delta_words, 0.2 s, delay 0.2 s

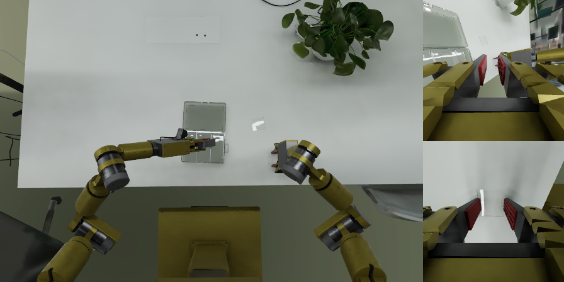R 239 1339 123, -10 100 1, 1 1 -100, 40. L -10 1155 160, 77 61 18, 63 -74 -22, 19. Camera 1356, 0 99 14, 100 0 0

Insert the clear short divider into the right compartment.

R right 2 up 1 tipleft 3 close 2 L right 0 open 2
